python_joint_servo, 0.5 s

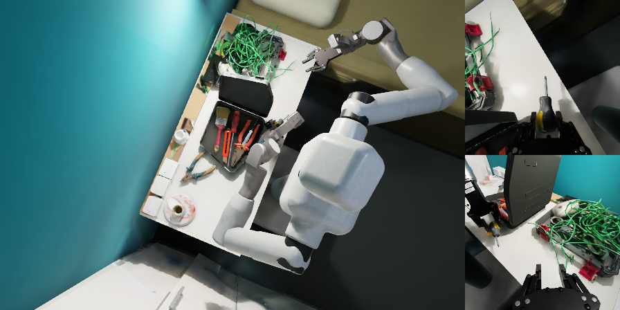R joints -77 36 61 -103 44 -14 71, 184 -434 137, 61 61 -50, 71 -71 0, 30. L joints -40 12 81 -113 10 56 -51, 190 -180 60, -5 -57 -82, -90 39 -21, 33. Camera 233 152 1397, 5 -11 -99, -90 -43 0
right.servo_j([-1.346, 0.636, 1.064, -1.798, 0.769, -0.241, 1.244])
right.gripper.move(0.030)
left.servo_j([-0.706, 0.207, 1.413, -1.974, 0.173, 0.985, -0.881])
left.gripper.move(0.033)

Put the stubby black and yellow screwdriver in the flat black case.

left.servo_j([-0.692, 0.241, 1.372, -2.020, 0.208, 1.000, -0.936])
left.gripper.move(0.000)
